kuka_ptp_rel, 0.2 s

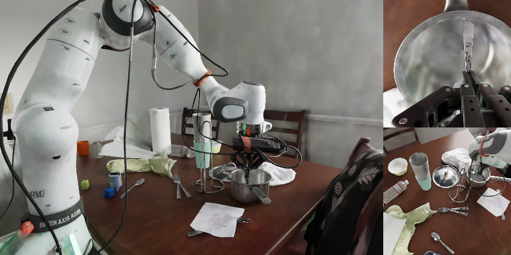R joints -3 26 -18 -116 29 142 -78, 583 -188 84, 10 11 -99, -61 79 3, 6. Camera -122 -620 443, 69 70 -21, 71 -71 -4

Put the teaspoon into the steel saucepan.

PTP_REL {A1 -0.41, A2 1.31, A3 0.73, A4 0.05, A5 0.68, A6 1.40, A7 -0.63}
GRIP(0.3)
